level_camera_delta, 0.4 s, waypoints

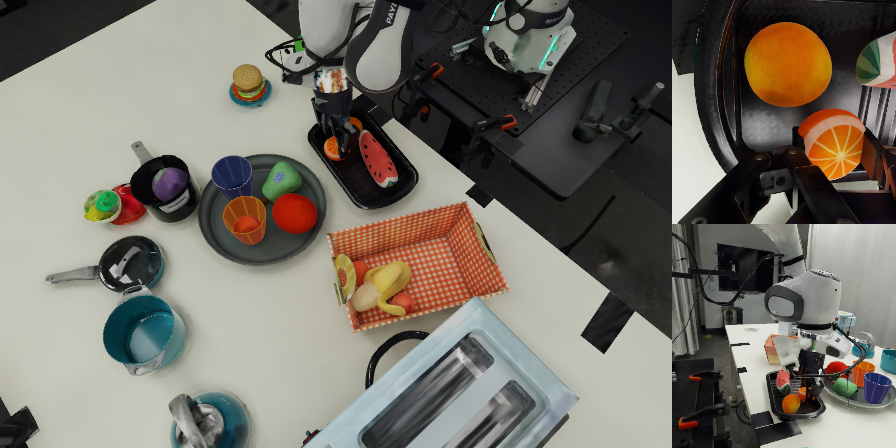R 3 773 578, 6 99 -16, 54 -17 -82, 44. Camera 811, 0 89 46, 100 0 0

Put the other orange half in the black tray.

R501498502500500500523
